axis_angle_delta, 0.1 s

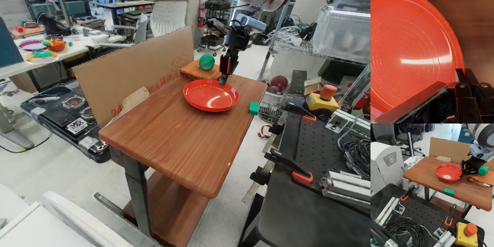R 586 -72 52, 1 39 -92, 1 -92 -39, 4. Camera 381 510 347, 39 -66 -64, -83 -56 6

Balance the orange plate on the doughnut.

position: -0.1 0.0 -0.1; gripper: 2.8
